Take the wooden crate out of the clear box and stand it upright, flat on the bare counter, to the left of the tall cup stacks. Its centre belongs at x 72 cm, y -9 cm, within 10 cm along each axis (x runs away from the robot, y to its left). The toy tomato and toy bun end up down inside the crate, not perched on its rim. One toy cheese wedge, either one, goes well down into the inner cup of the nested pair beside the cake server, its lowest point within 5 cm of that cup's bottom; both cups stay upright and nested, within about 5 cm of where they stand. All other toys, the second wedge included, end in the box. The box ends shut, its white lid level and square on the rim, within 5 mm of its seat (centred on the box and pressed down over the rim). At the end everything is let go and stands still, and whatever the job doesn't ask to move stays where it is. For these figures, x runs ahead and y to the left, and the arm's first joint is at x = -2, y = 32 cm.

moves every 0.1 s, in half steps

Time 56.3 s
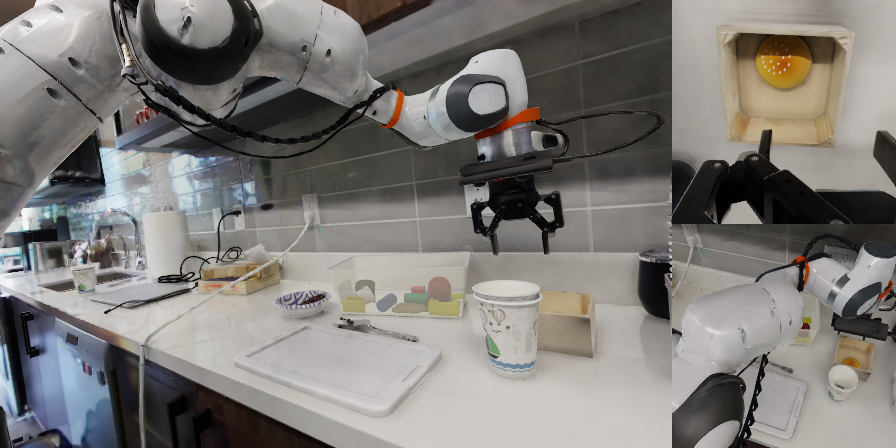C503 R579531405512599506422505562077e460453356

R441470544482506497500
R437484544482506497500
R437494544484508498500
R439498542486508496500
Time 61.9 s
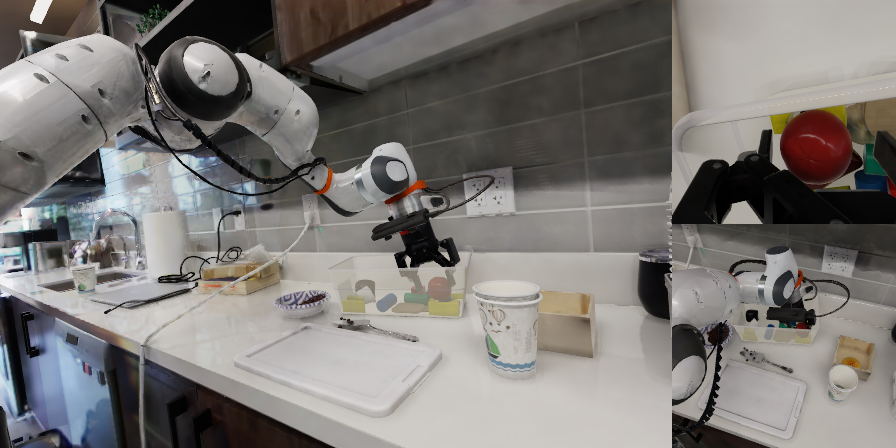C503 R551555441522597485425526561077e447457377

R508504504
R508502504
R508502504
R506504502
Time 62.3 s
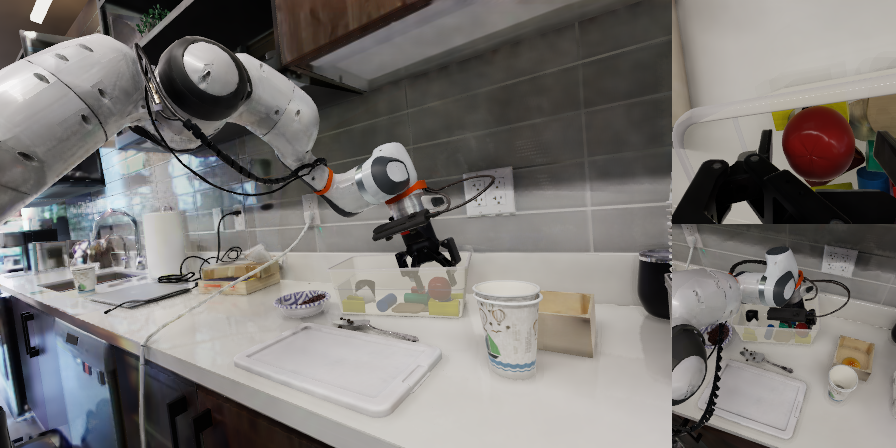C503 R552555441523596486425526561077e448457377

R502504502
hold
R496500504
R496498504
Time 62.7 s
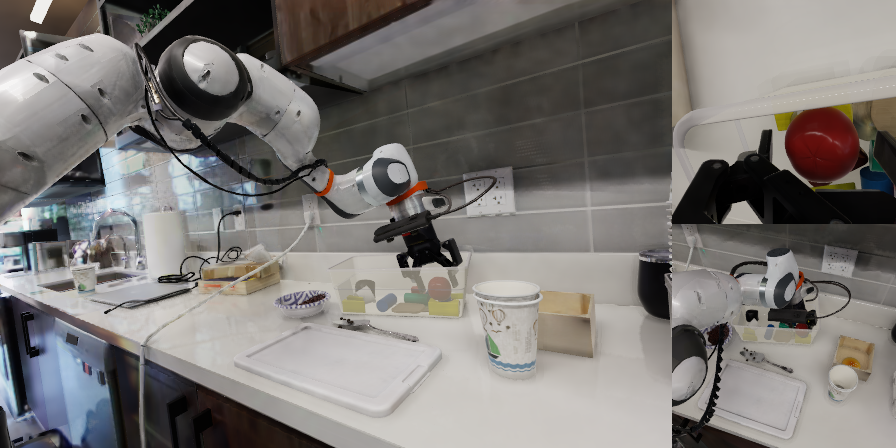C503 R552555441523596487426526561077e448457376

R496498502
hold
hold
hold
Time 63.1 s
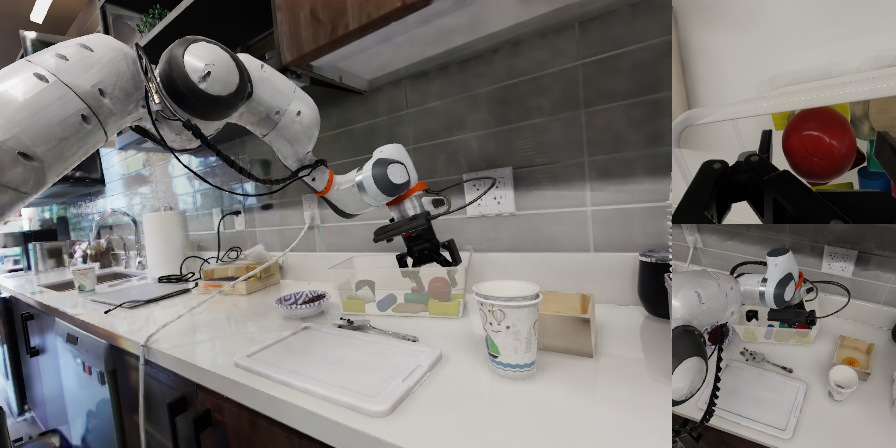C503 R552556442523597488426526562077e448457376

hold
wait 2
R498496500498500500460
R498498500498500500460
R498498500498500500460
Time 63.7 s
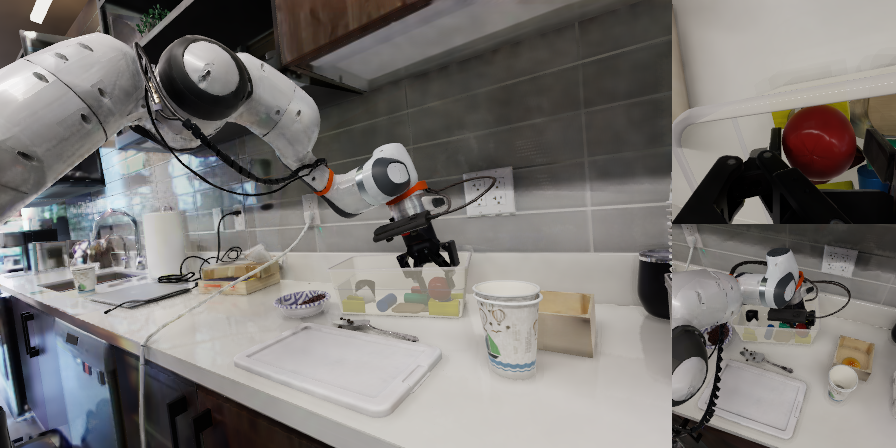C503 R552555442523597488426526562059e448457376

R498500498498500500460
R498500498498500500460
R498500498498500500460
R498500498498500500460
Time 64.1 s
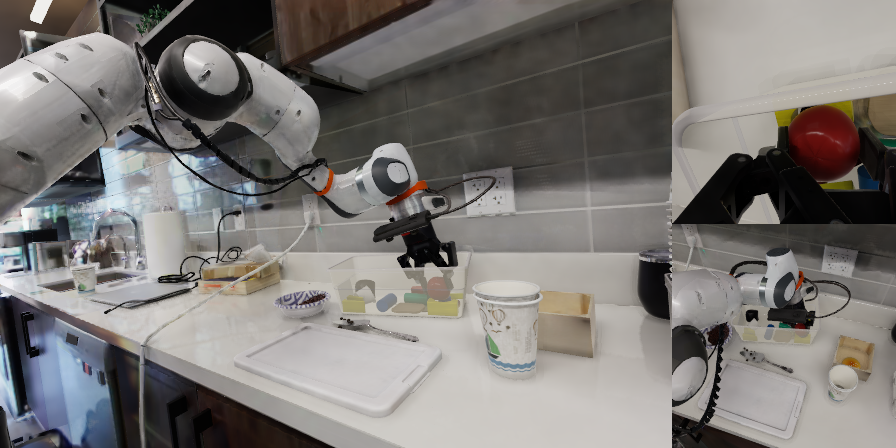C503 R552555442523596488425526561054e448456376

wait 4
R494472502
R488446506
R486420506502500500490
R486404506
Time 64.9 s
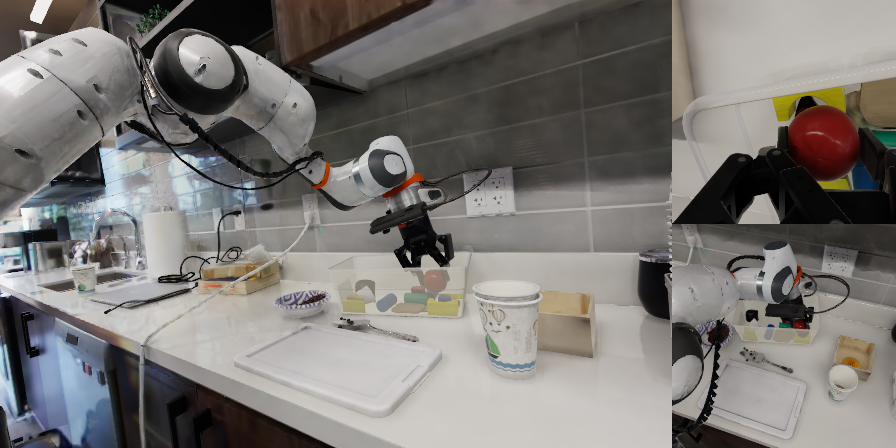C503 R550549443523596487425526561054e446454376

R492398498508500500490
R494402492510498502490
R505412482514498502490
R511420472518496505490
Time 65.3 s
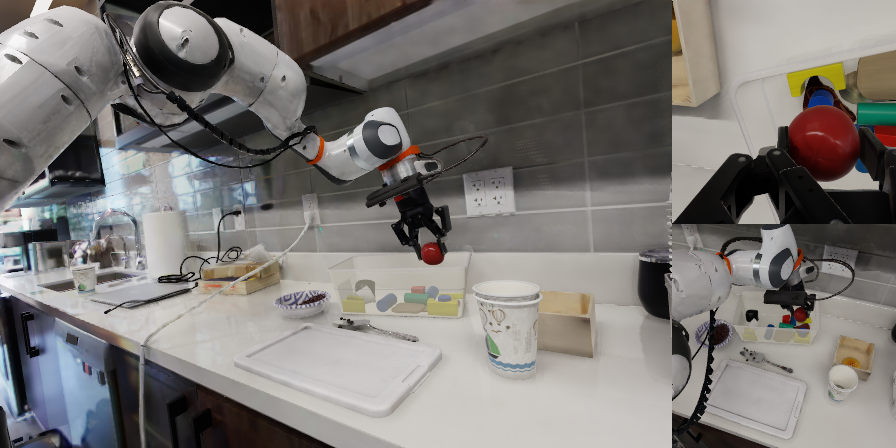C503 R551533442525596491427525563054e444447372

R527440459520494505490
R540456447520494505490
R552478442520492505490
R560494442522492503490
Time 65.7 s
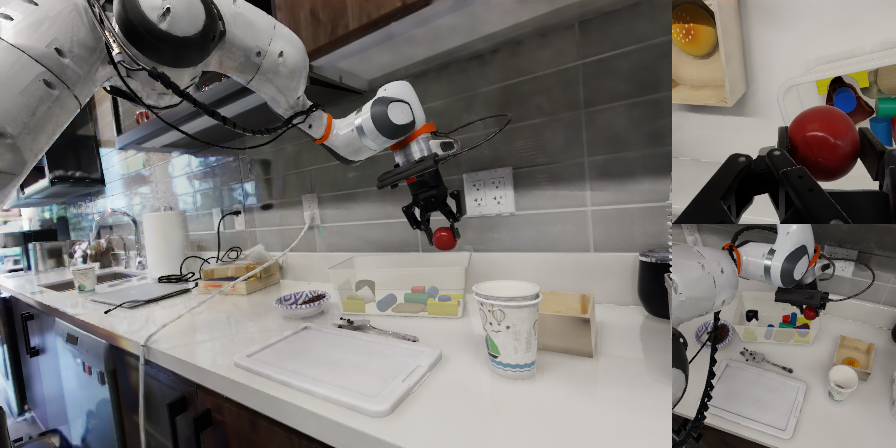C503 R557526433523597497427519565054e445443366

R564504446522492501490
R564506446522492499490
R564504448520492499490
R566500450520492499490
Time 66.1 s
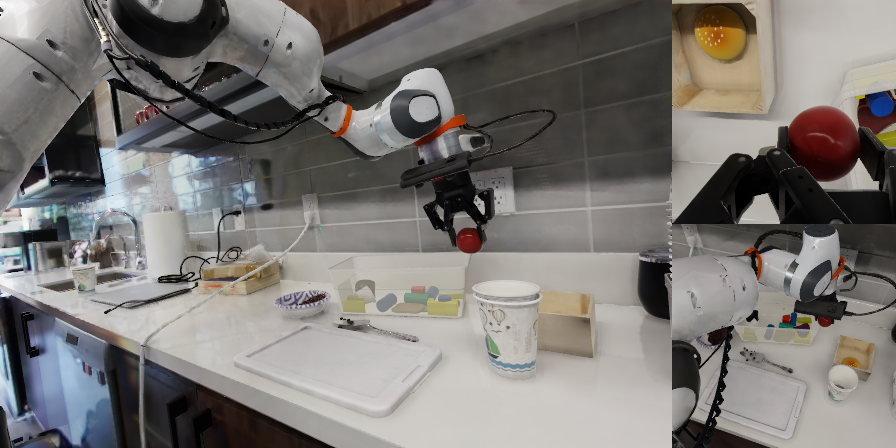C503 R566527422522597504426514566054e448442360

R568498450522492499490
R572498450522492497490
R578502450522492497490
R581508452522494495490
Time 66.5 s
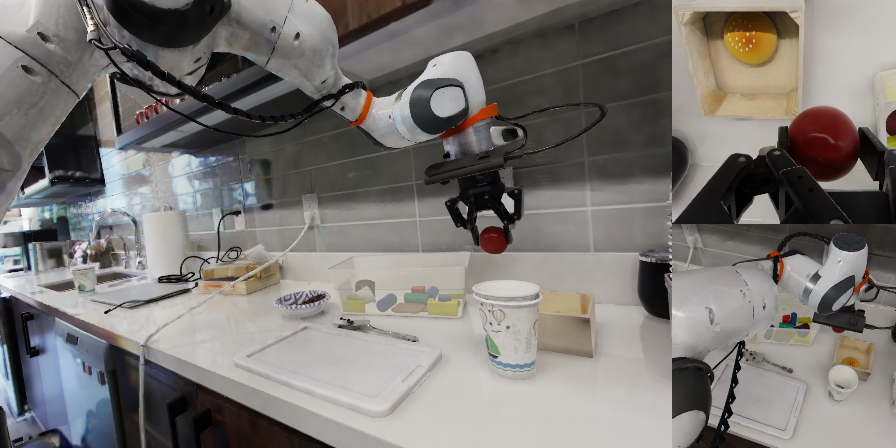C503 R573527412521597512425508566054e452443355

R585522459520494495490
R589534465520494495490
R575528484516494494490
R570538494512494494490
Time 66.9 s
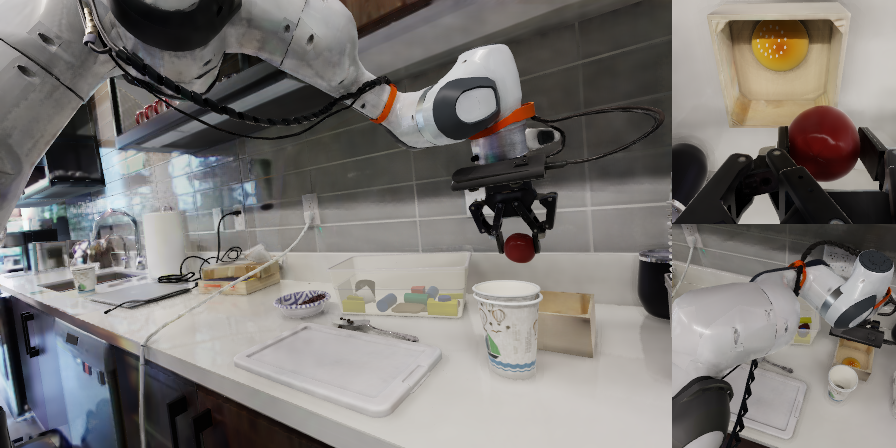C503 R580531404520596517425504566054e456446351

R564540504510494492490
R562540508510494492490
R556532508508494492490
R552528508508496492490
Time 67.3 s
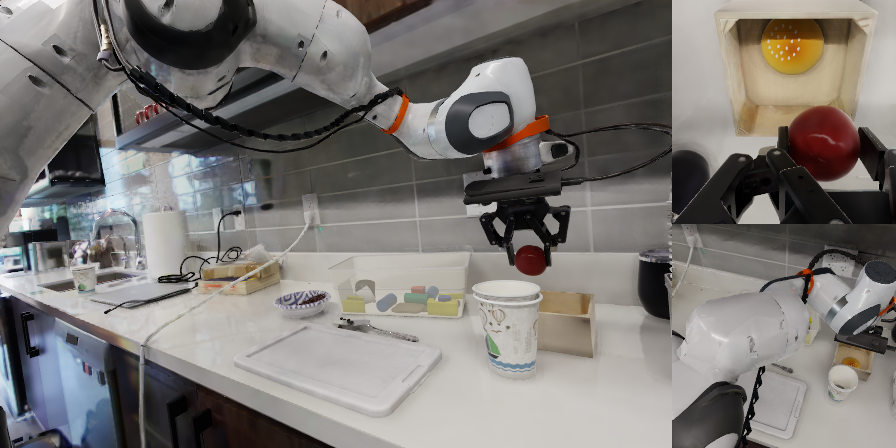C503 R584537403520596518425503566054e460451351

R548524507508496492490
R546522509508496492490
R544522509508496492490
R544520509508496492490
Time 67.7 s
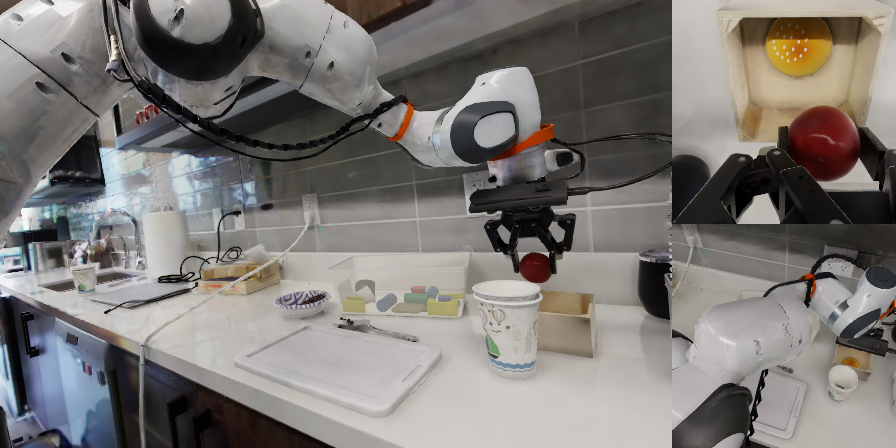C503 R585540403520596518425504566054e461453352

R542520509508496494490
R542518507508496494490
R540516507508494494490
R538512507508494494490
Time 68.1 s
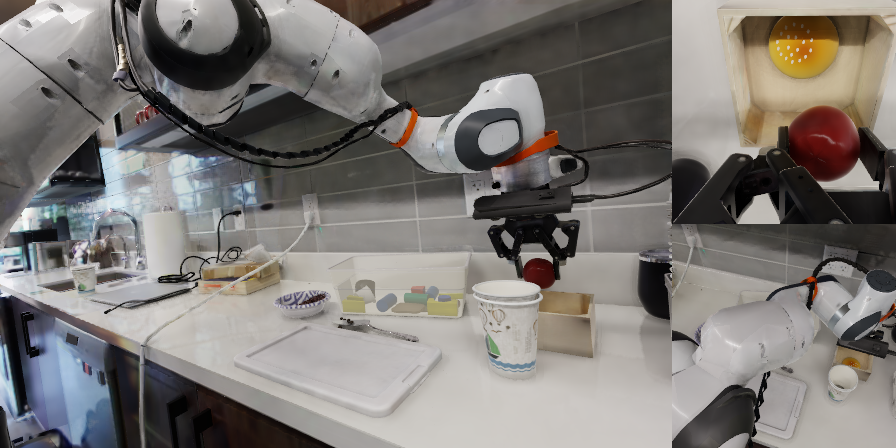C503 R587543403520596518425504566054e463456352

R534506507508496494490
R532502509508496494490
R532500509508496494490
R530500509508496494490
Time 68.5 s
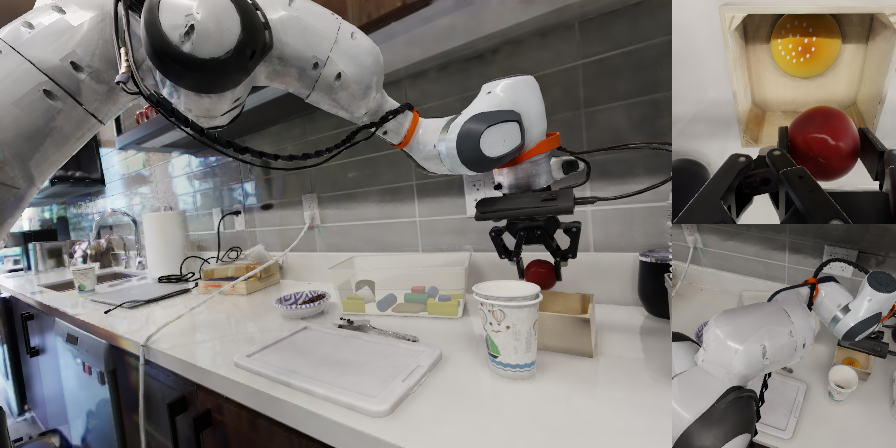C503 R587543403520596519425503566054e463457352

R530502507508496494490
R528502505506496494490
R522502503504498494490
R514500504
